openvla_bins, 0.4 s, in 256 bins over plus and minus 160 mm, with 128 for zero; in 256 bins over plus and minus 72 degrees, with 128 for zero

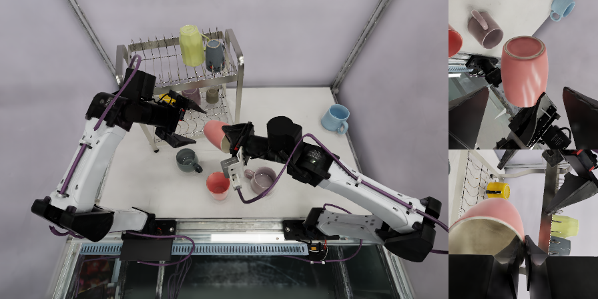R 3 -53 603, -89 -19 41, -19 -67 -72, 6. L -85 -71 627, 64 5 77, 37 -89 -25, 90. Camera 848, -2 -50 -87

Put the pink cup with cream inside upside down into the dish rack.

128 128 128 128 128 128 0 147 132 146 127 128 128 255
